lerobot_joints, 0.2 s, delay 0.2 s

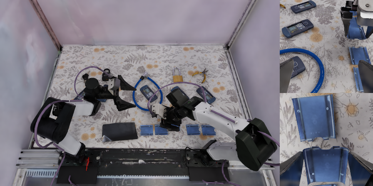R joints 39 73 41 -39 -20 -44, 163 -131 62, 3 45 -89, 100 -7 0, 58. L joints -20 91 30 64 70 -6, 255 43 175, 0 -100 -1, -100 0 2, 84. Camera -176 -5 950, 50 2 -86, 1 -100 -2
{"right_j1.pos": 38.6, "right_j2.pos": 72.7, "right_j3.pos": 40.9, "right_j4.pos": -39.5, "right_j5.pos": -19.6, "right_j6.pos": -43.5, "right_grip.pos": 68, "left_j1.pos": -20.2, "left_j2.pos": 91.1, "left_j3.pos": 30.4, "left_j4.pos": 64.1, "left_j5.pos": 69.6, "left_j6.pos": -5.6, "left_grip.pos": 99}

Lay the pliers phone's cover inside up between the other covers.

{"right_j1.pos": 41.1, "right_j2.pos": 77.8, "right_j3.pos": 35.3, "right_j4.pos": -37.0, "right_j5.pos": -12.7, "right_j6.pos": -47.5, "right_grip.pos": 19, "left_j1.pos": -20.2, "left_j2.pos": 91.1, "left_j3.pos": 30.4, "left_j4.pos": 64.2, "left_j5.pos": 69.6, "left_j6.pos": -5.7, "left_grip.pos": 100}
